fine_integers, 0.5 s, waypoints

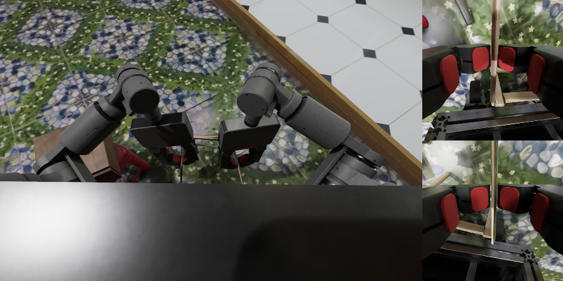R 403 -108 -133, -13 3 -99, 20 -98 -6, 2. L 418 115 -147, -11 -17 -98, 1 -99 17, 2. Base. Camera 137 -2 653, 43 0 -90, 1 -100 1
40269,-10752,-13294,-30749,-3131,1909,183,41835,11539,-14726,29694,45,-1712,210,0,0,0

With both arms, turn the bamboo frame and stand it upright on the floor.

39978,-10628,-13094,-30683,-3441,1959,5478,41983,11588,-14576,29710,77,-1683,5802,11,26,6
